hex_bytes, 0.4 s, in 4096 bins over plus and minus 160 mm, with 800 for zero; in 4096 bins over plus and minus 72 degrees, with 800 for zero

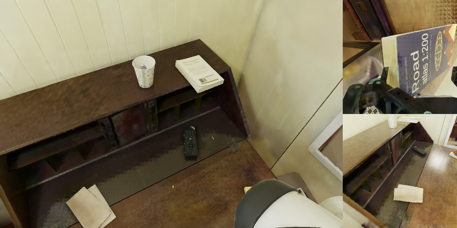R 372 898 179, -9 62 78, 4 -78 63, 89. Camera 897, 0 77 63, 100 0 0

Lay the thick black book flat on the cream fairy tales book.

7F47F27F88138097FC000
